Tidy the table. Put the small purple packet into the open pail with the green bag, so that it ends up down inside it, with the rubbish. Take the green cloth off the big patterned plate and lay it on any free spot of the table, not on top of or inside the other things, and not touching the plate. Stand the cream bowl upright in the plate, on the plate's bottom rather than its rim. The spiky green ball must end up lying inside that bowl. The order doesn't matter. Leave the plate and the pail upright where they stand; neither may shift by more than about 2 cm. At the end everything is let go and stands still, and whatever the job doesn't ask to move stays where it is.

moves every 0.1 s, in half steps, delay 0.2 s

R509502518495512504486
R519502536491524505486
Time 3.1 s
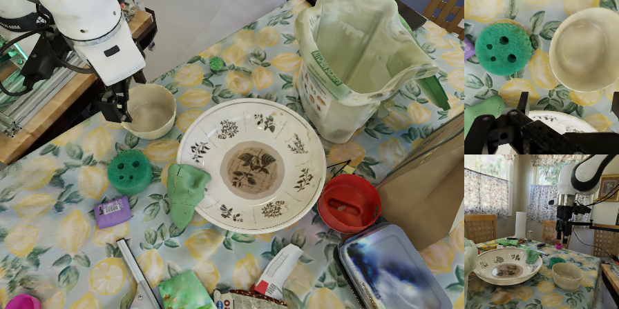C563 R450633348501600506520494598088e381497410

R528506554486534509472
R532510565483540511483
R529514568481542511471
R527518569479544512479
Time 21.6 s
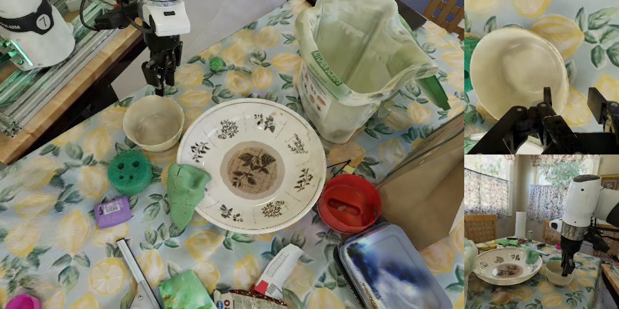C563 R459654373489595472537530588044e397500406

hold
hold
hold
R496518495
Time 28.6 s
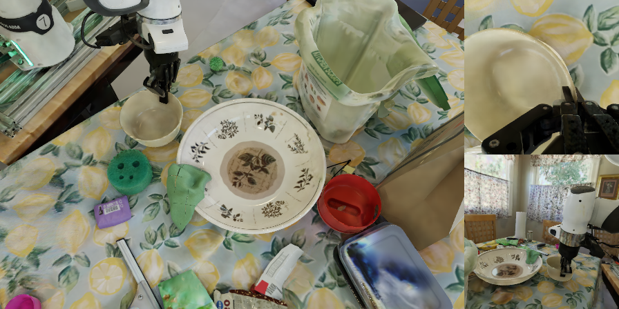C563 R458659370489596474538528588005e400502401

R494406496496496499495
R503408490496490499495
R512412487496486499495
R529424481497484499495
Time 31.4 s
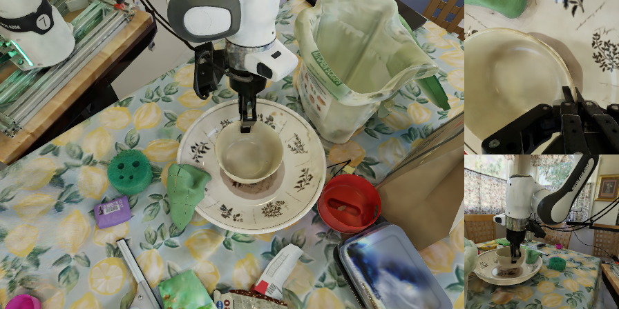C563 R506655344500596472495528596005e420517387

R515526495497500492495
R512524493495500493495
R511524494496500495495
R509524495496502495495
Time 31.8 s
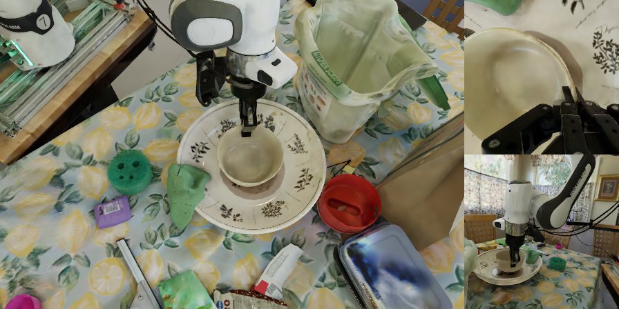C563 R507659344500596472495528596005e422520385

R511522496498502494495
R511518496496500495495
R511512494496500495495
R511508494496500495495
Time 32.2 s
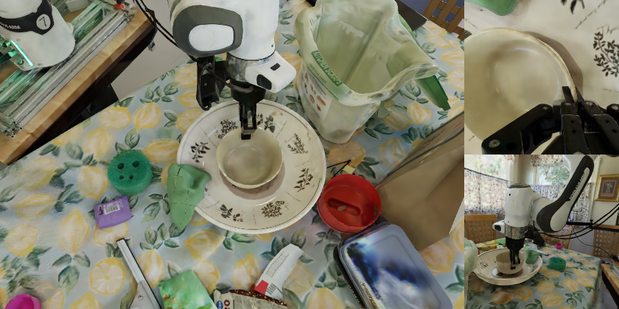C563 R507662344500596472495528596005e424521385

R511506496497500492495
R509504497497500492495
R507504495496500495495
R504506499
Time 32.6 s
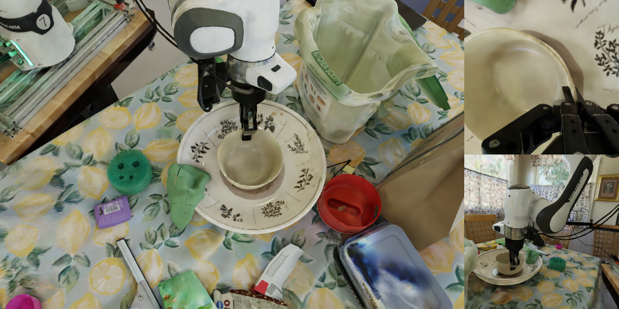C563 R508662344501596472495528596005e424521385

R503504501
hold
hold
hold
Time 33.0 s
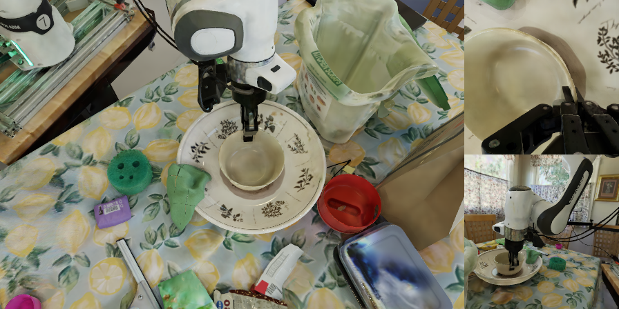C563 R508663344502596471496530595005e425522385

hold
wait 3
R499498498500500500529
R499498498500500500529
R498498501500500500527
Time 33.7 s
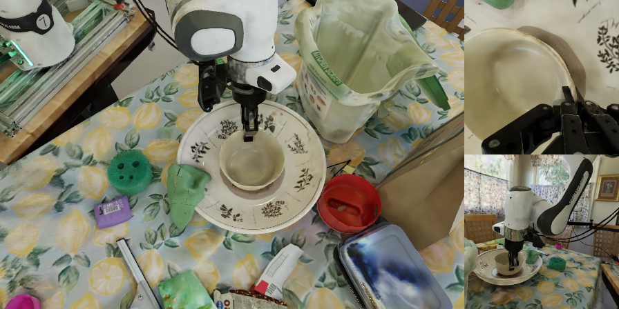C563 R508663343502596470496530595007e425522385

R496500501502500499518
R493478511502500499508
R492454518
R489424534502506499505
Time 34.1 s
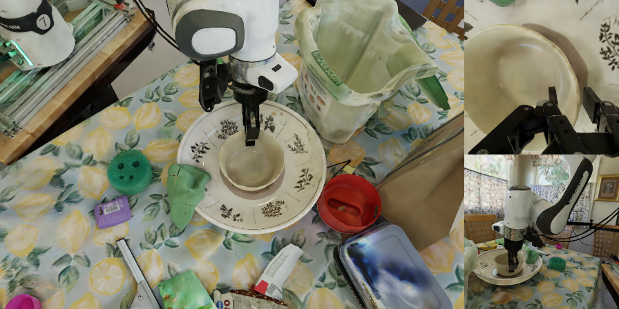C563 R509662343503595470496530595034e425521386

R483406551504510501506
R470416570509524501513
R459434585511536502507
R450464595513546500511
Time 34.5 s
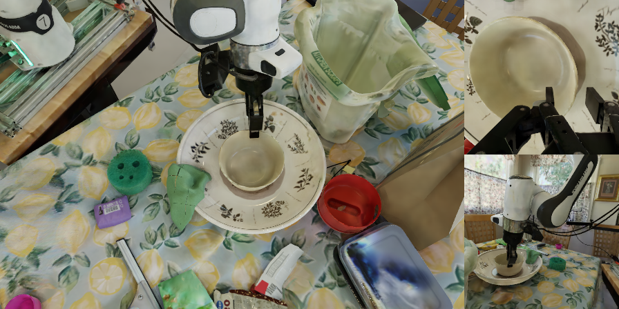C563 R511651346505595470501530595042e421516389

R448488602515550499506
R447502605515552499513
R446508603515552499508
R447508600515554499509
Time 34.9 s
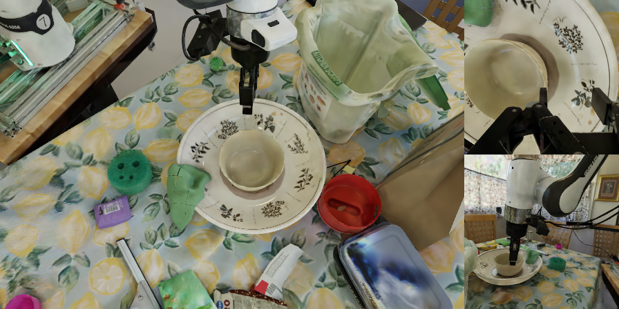C563 R507646359501597475523524594053e416511395

R449506600515554499500
R449506600515554499500
R449504600514554497500
R449504600514552497500
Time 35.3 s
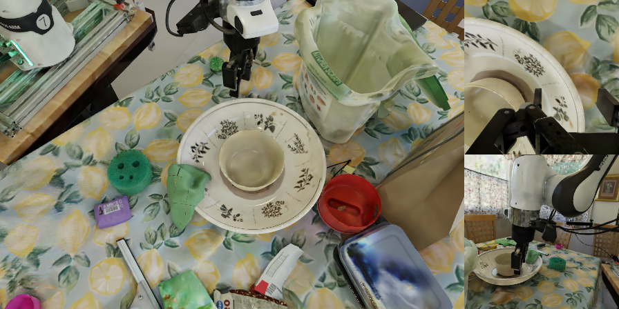C563 R503648372499598481548518586062e414509399

R451504599514552497500
R453504598513552495500
R457504599512552493500
R457506599512552493500
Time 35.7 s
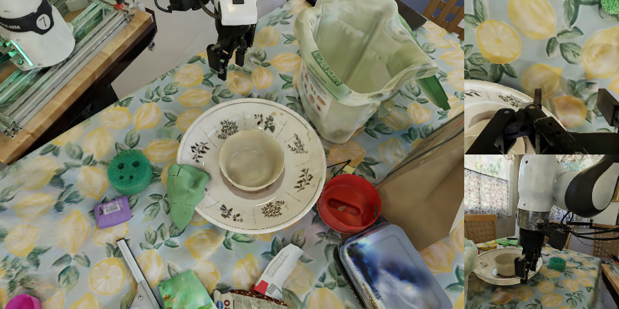C563 R498649383496599486566513574062e412507402

R457508599512554493500
R457512592512552493500
R462514582512546493500
R465512568511538494500
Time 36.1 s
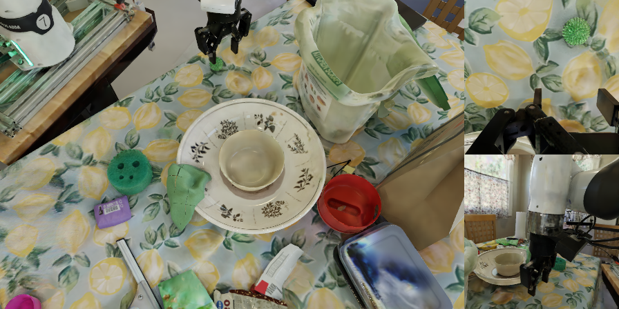C563 R493651398498600493585506552062e410505406

R472518553509532497500
R478520540508526497500
R484522531508522497500
R487524528506518498500
